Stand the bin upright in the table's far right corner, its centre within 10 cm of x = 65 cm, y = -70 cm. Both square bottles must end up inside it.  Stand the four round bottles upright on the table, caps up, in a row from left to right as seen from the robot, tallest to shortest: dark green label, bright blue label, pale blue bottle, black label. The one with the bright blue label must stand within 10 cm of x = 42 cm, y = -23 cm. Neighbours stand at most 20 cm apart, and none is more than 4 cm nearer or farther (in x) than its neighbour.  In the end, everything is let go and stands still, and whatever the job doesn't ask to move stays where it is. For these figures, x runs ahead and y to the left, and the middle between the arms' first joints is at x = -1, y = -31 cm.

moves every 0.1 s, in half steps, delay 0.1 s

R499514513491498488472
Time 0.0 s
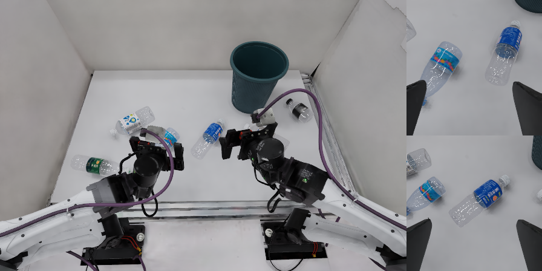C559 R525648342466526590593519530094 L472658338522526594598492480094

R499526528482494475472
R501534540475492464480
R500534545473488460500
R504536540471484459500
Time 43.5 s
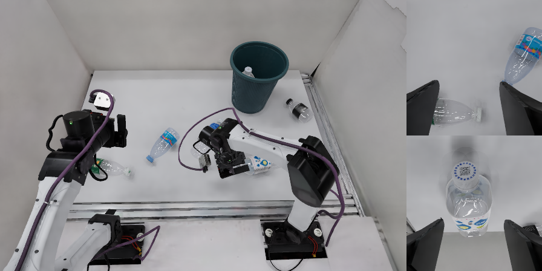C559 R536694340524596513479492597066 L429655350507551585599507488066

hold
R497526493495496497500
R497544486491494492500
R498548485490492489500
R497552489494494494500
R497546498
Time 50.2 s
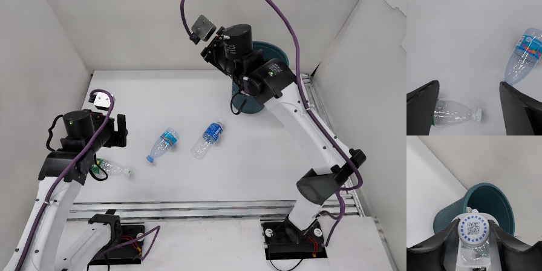C559 R516608391475529592565434538029 L429654351507551586599507488066

R546440566523520524490
R538444556521516523490
R528446543521512523490
R527448540521512523490
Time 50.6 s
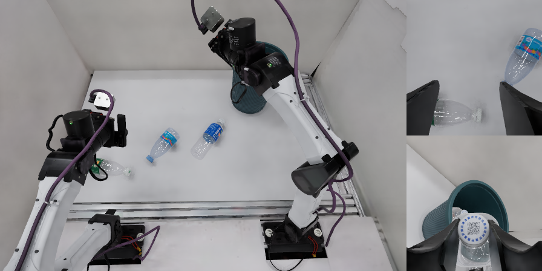C559 R522610400482527595569434532029 L429654351507551586599507488066

R526450537521512520490
R521452534521510520490
R519452530519508519490
R518450525519508519490
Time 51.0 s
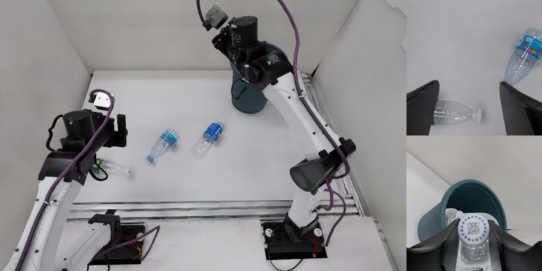C559 R525611404486526595570435529029 L429654351507551586599507488066

R518450525519508519490
R516450524519508519490
R516448524519508519490
R515446521520506517490
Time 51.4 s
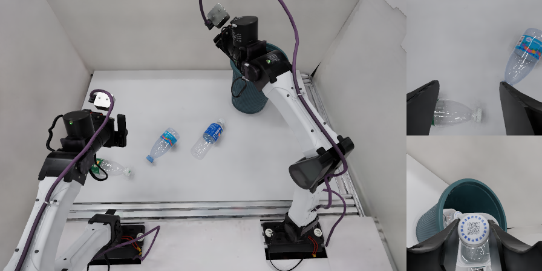C559 R527613406488527596572436527029 L429654351507551586599507488066

R514442516520506517490
R512438512520506517490
R508438510520504517490
R508438510520504517490
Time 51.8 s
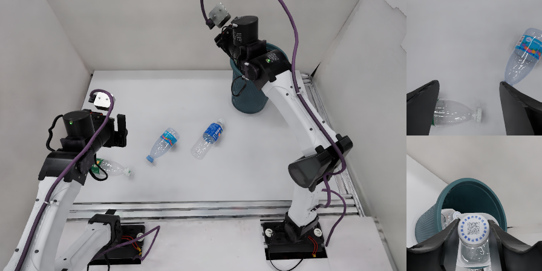C559 R527613407488527596572436527029 L429654351507551586599507488066

R509440508520504517490
R507444507518504516490
R506458506514502511490
R502470501510502506490
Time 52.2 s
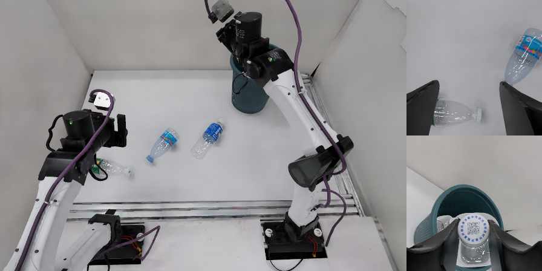C559 R528608408489521597575438522029 L429654351507551586599507488066

R500486500
R499496497
hold
R500502496
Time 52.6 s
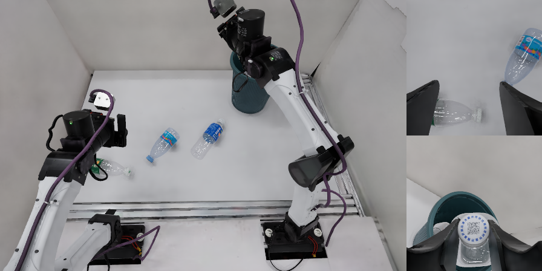C559 R528605409489516598577439519029 L429654351507551586599507488066

R500502496
R500502496
R500502496
R499502497
R499502497
R499502497
R499502497
R499502497
R499502497
R499502497
R501502498
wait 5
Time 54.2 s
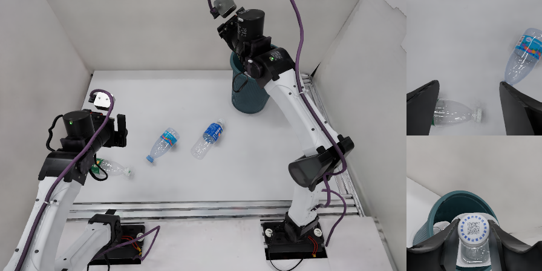C559 R528606409489517598577439519029 L429654351507551586599507488066

hold
R523500516502506515490
R546502533503514530490
R570492539507520542490
R585478538510522548490
R559476527511516540490
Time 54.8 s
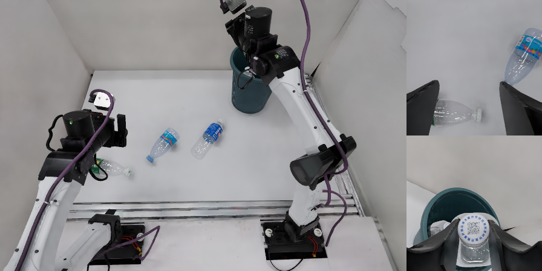C559 R539606413497516599585448511029 L429654351507551586599507488066

R553464516514512539490
R555454510515510540490
R557450507516508538490
R563472520512510538490
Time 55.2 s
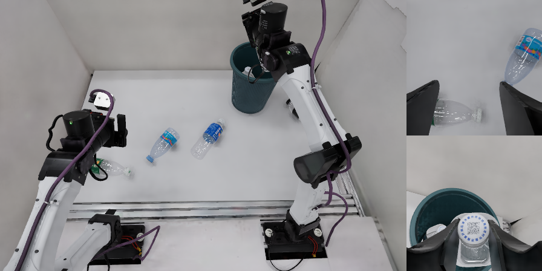C559 R548605415503515599592461503029 L429654351507551586599507488066

R557498533507510537490
R538514538503506533490
R527540545498504527490
R518564555493502524490
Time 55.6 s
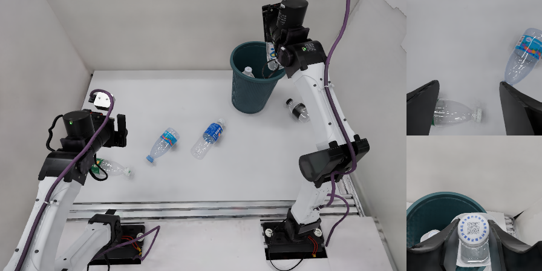C559 R557604417509513599596472495029 L429654351507551586599507488066

R508578559490500520490
R508598566486500519490
R508606566484500518490
R507598561487500518490
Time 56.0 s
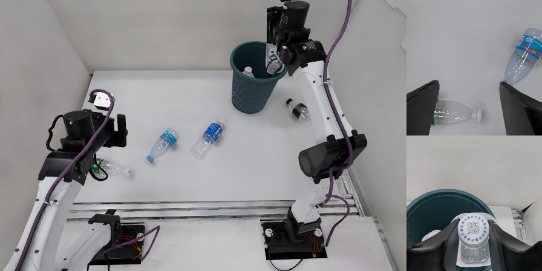C559 R561613422510520598598480494029 L429654351507551586599507488066

R509602557487502518490
R509606557487502518490
R507598554488502516490
R509604555488504516490
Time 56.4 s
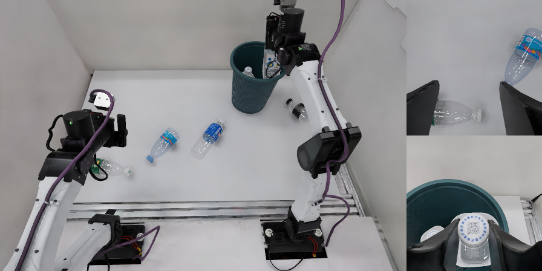C559 R563623427510526596599485493029 L429654351507551586599507488066

R510608553486504515490
R509602550489504514490
R510608548489504514490
R510612548489504514490
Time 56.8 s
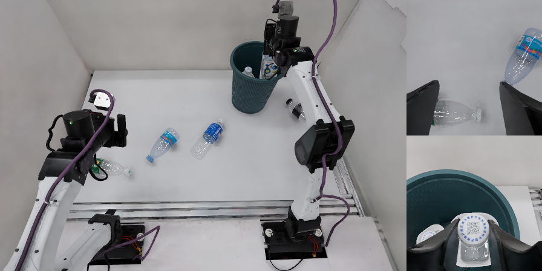C559 R565636432512534593599489491028 L429654351507551586599507488066

R509604546489504514490
R507602546492506514490
R505598545493506512490
R503590542495506511490
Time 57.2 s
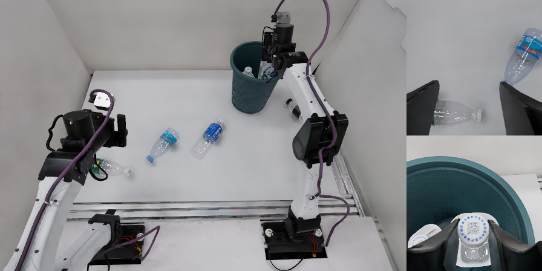C559 R566647435513539591599492489028 L429654351507551586599507488066

R502570534498504508490
R499564532500504507490
R499558532501504506490
R499558532502506504490
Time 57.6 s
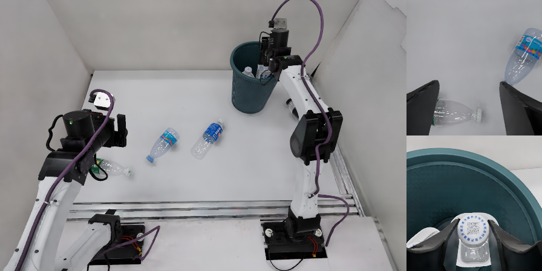C559 R566654438513541590599495488028 L429654351507551586599507488066

R498560529502506504490
R499560528501506503490
R498552522
R497546520502508501490
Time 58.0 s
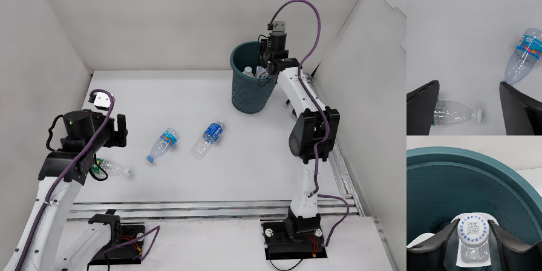C559 R566658440514540590599495487028 L429654351507551586599507488066

R499546513504510500490
R501550510506512499490
R498546508504508500490
R492524509506506501490
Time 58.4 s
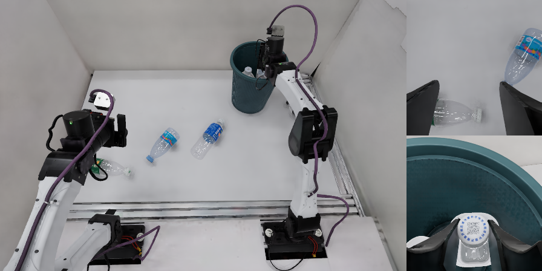C559 R567663440518540590598494483028 L429654351507551586599507488066

R493504512508504502490
R494500513508504502490
R494504510505502503490
R494504510505502503490
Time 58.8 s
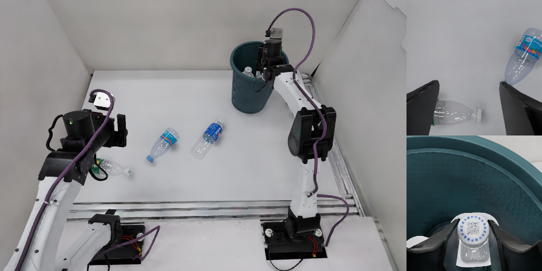C559 R567664441519539590598494482028 L429654351507551586599507488066

R495506509
R496510507
R498514503
R499518502
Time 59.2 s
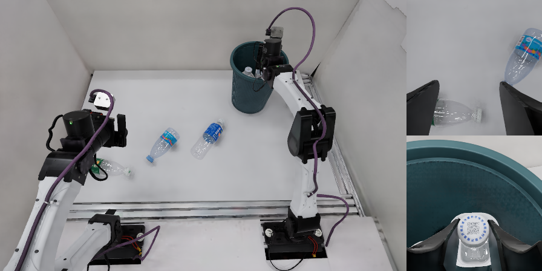C559 R566662442519536591598496481028 L429654351507551586599507488066

R500520500
R500520500
R500516500
R500508500
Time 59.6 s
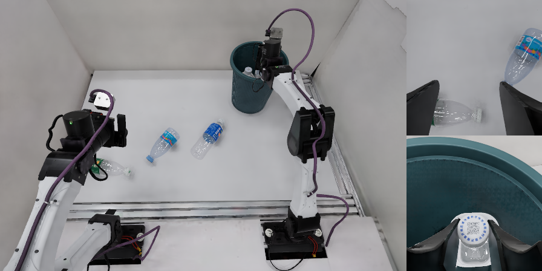C559 R566665442520537591598495481028 L429654351507551586599507488066

hold
R501496498
R499496497
R499496497
R501496498
R501496498
R499496497
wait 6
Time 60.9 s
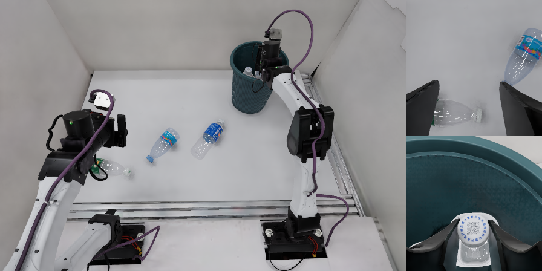C559 R566665442520538590598495481028 L429654351507551586599507488066

R500496500
R500496500
R500494500
R500494500500500500523
R500494500500500500523
R500494500502500501521
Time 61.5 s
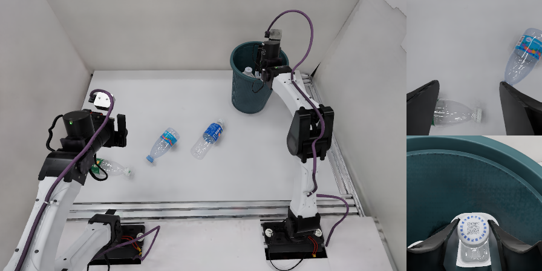C559 R566666442520539590598495481049 L429654351507551586599507488066

R499492502
R499492502
R499492502
R499494502
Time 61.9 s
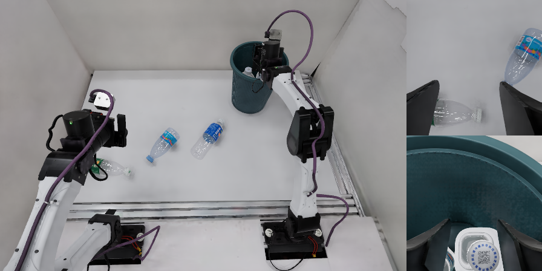C559 R566666442520539590598495481050 L429654351507551586599507488066

R498472487
R496450472
R511412462499496497500
R527378456497492493500
R557366453493486489500
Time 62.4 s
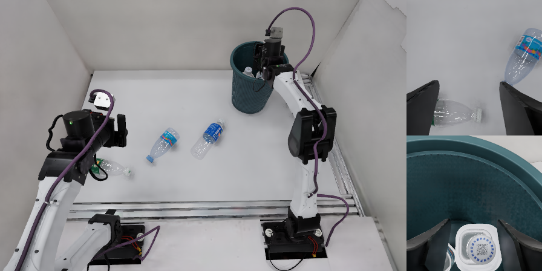C559 R566660439519539590598495482050 L429654351507551586599507488066

R578368454488482485500
R600410449483482485500
R601448447479484485500
R587484446473482486500
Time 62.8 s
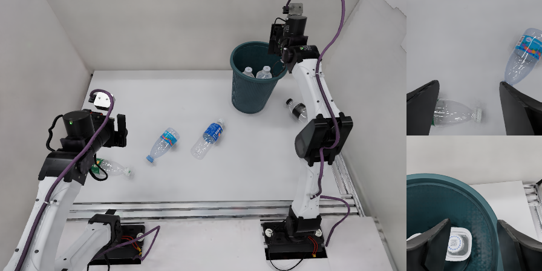C559 R579636434516537591599490486050 L429654351507551586599507488066

R577500451474480489500
R575502455477478491500
R582514459476480493500
R582532462475480494500
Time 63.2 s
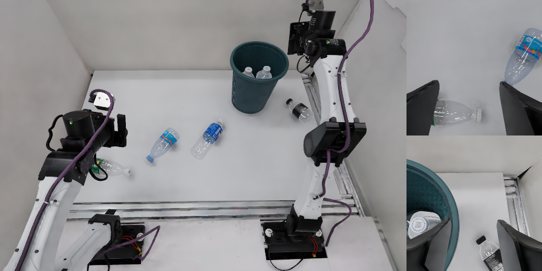C559 R592635428512546588599485494050 L429654351507551586599507488066

R578540468477480495500
R573570477473480498500
R562596479468478499500
R555610487467478501500
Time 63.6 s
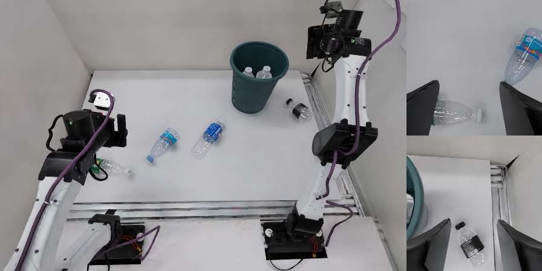C559 R604635423509550586599483499050 L429654351507551586599507488066

R551620489466478502500
R532598494473482502500
R526596492475480503500
R522596490475480503500
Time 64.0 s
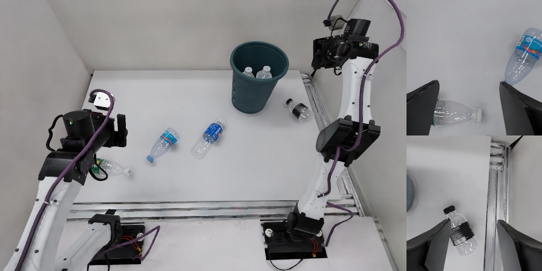C559 R611647421504561579598483508050 L429654351507551586599507488066

R525610490472478504500
R524600491474482505500
R517610487472482504500
R508608484472478504500
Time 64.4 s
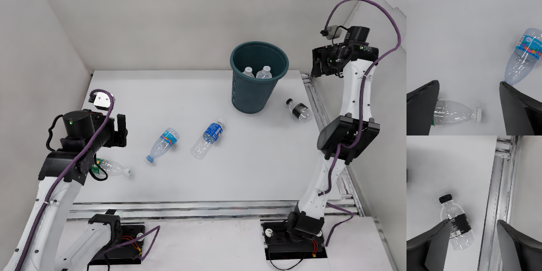C559 R614657420499568573598485516050 L429654351507551586599507488066

R503614480469474504500
R498632477465472504500
R497646475461472506500
R493634472464474506500
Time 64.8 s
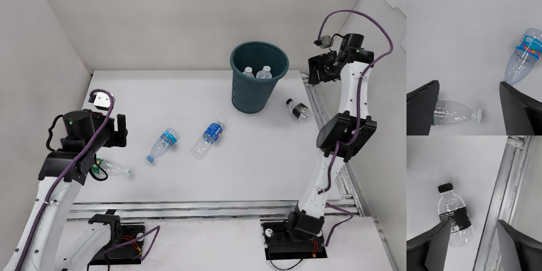C559 R614670419492577564595486528050 L429654351507551586599507488066

R492598474474480505500
R491582476476482504500
R490574478480482506500
R489576477480482506500
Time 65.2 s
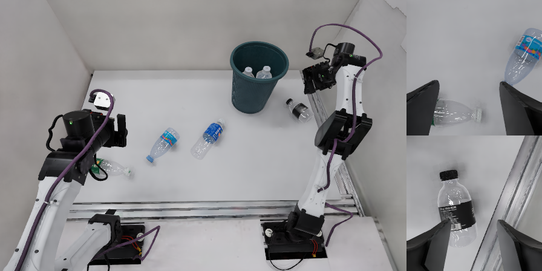C559 R614679417489582556592488536050 L429654351507551586599507488066

R488580478479484508500
R487570480481486507500
R487568480481488507500
R487568480480490509500
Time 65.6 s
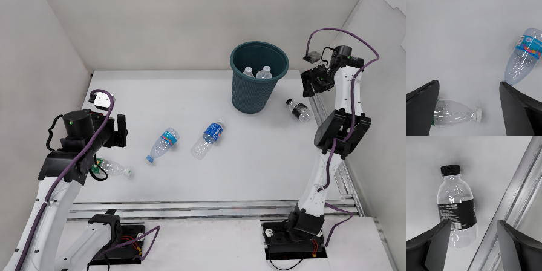C559 R614683416487584553591488541050 L429654351507551586599507488066

R488570478480490509500
R488572478480490509500
R487568480480490509500
R485562479483490508500
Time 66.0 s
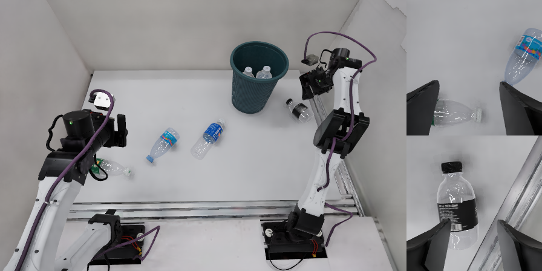C559 R614686415486585550590489543050 L429654351507551586599507488066

R487560480483492508500
R485552482485494509500
R488544485488494509500
R488544485488494509500
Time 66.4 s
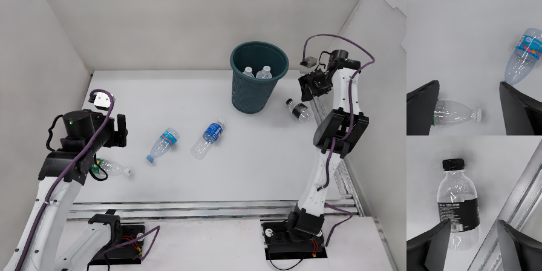C559 R614688415485586549589490544050 L429654351507551586599507488066

R488544485488494509500
R486544484488494509500
R488542485488496509500
R491530488491496506500
R494516491495498504500
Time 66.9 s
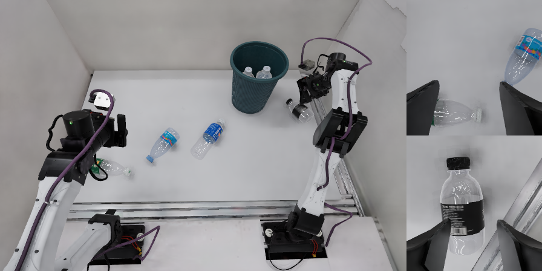C559 R612692414482588545589494546050 L429654351507551586599507488066

R498504496
R501496498
R502492501
R502492501
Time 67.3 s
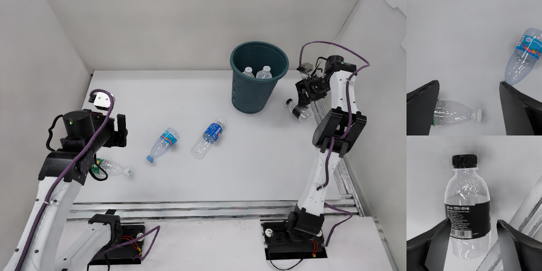C559 R612694412480588543588497547050 L429654351507551586599507488066

R502490504
R504488505
R502488504
R502488504
R502488504
R502488504
R502490504
R502490504
R502490504
R502490504
R502490504
R502490504
R501492503501500498540
R501492503500500500540
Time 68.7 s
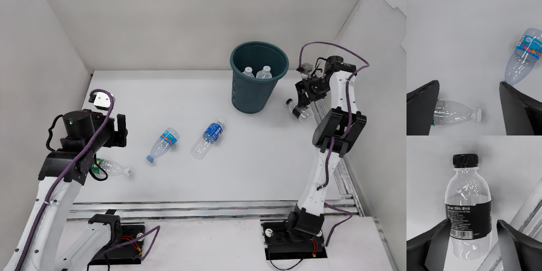C559 R611695412480588542588497547061 L429654351507551586599507488066

R498514496496496500532
R495538485491492499506
R490556478485490502500
R492566479486492501500
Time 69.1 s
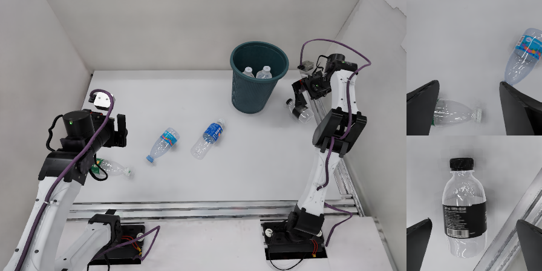C559 R612695412480588542587497548093 L429654351507551586599507488066

R496556488491494499500
R496564488490496501500
R496556491493496500500
R498538499
